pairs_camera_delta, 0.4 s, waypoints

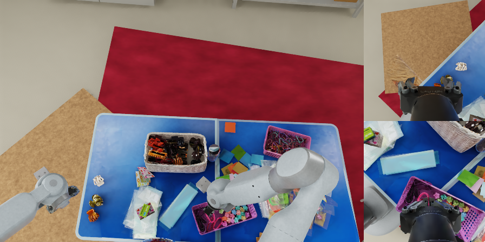R 122 371 1333, -2 44 90, 72 -62 32, 4. L -451 314 1247, -18 37 91, 73 -57 37, 80. Camera 1434, 2 -44 -90

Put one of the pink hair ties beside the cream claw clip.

R: position x=-1 y=-7 z=-14 rotation rx=+0.1 ry=-0.6 rz=+0.8 grip=-4 | L: grip=+1
